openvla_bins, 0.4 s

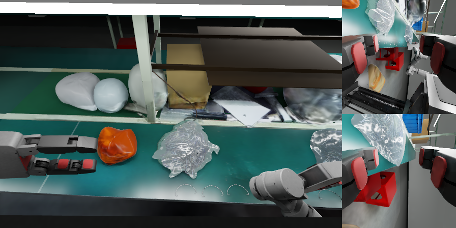R 673 225 606, 94 4 33, 27 -65 -71, 106. L -259 140 535, 93 9 37, 33 -66 -68, 106. Base. Head 0 46. Camera 741, 0 -69 -72

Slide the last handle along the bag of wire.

128 128 128 128 128 128 255 128 128 128 128 128 128 255 112 128 128 128 128
